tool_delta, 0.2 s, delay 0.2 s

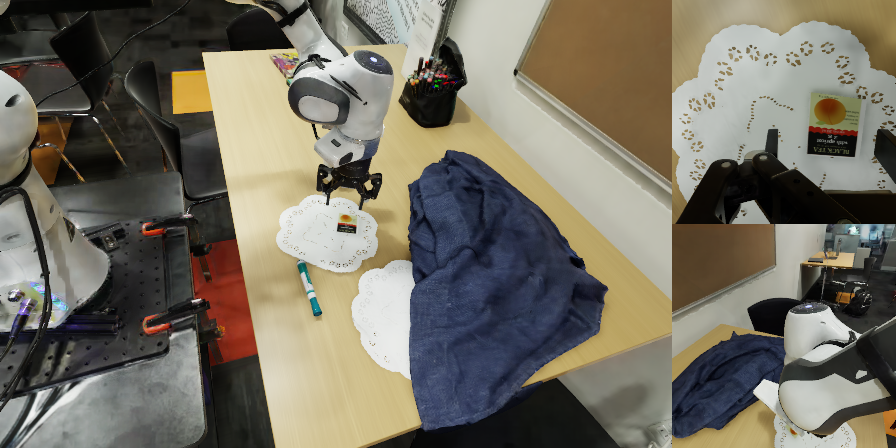R 69 592 613, -4 100 4, 100 4 -8, 73. Camera 654, 6 73 68, 100 -8 0

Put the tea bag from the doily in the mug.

R504515503495496501501
